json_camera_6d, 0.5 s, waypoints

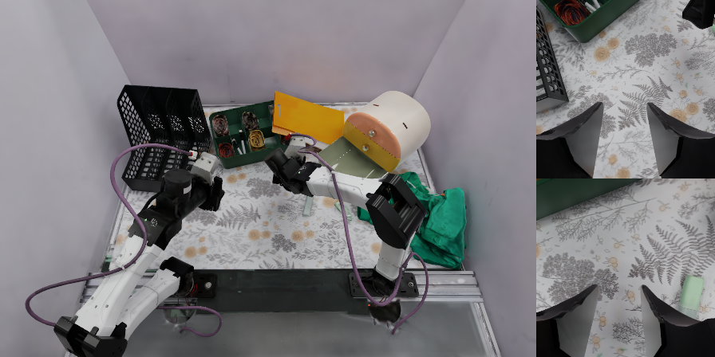R 63 -12 1008, 0 -29 96, 99 10 3, 44. L -154 29 854, 39 -42 82, 90 37 -25, 45. Camera 955, -2 -52 -86
{"right": {"position": [0.063, -0.012, 1.008], "rotation": [0.107, -0.951, -0.288, 0.994, 0.102, 0.032], "gripper": 0.044}, "left": {"position": [-0.154, 0.029, 0.854], "rotation": [0.197, -0.832, -0.519, 0.897, 0.367, -0.246], "gripper": 0.045}}

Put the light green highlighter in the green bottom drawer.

{"right": {"position": [0.145, 0.059, 1.027], "rotation": [0.214, -0.961, -0.173, 0.955, 0.243, -0.172], "gripper": 0.046}, "left": {"position": [-0.154, 0.030, 0.855], "rotation": [0.196, -0.833, -0.517, 0.901, 0.361, -0.242], "gripper": 0.046}}
